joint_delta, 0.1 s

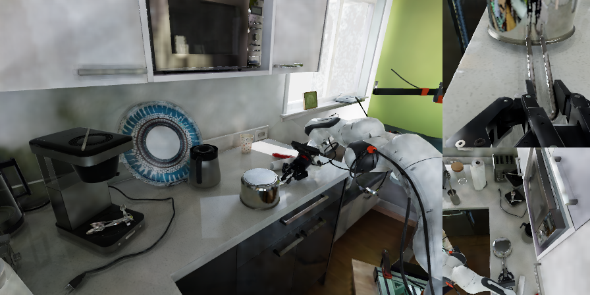R joints -61 62 -7 -54 55 67 45, 458 -456 25, 39 83 -40, 91 -42 1, 28. Camera 323 539 561, 40 -84 -36, -90 -43 0

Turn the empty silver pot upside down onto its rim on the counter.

R501495498493499500503476
